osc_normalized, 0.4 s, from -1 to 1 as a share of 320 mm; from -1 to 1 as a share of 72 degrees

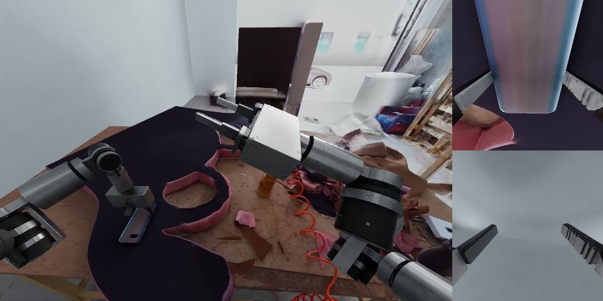R 343 20 616, 33 90 29, -94 34 0, 78. L 455 360 115, 0 -3 -100, 4 100 -3, 78. Base. Camera 74 0 716, 82 0 -58, -1 -100 0

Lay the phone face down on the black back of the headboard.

[0.000, 0.000, 0.000, 0.000, 0.000, 0.000, -1.00, 0.008, 0.031, -0.002, 0.021, -0.005, -0.005, -0.52, 0.000, 0.000, 0.000]
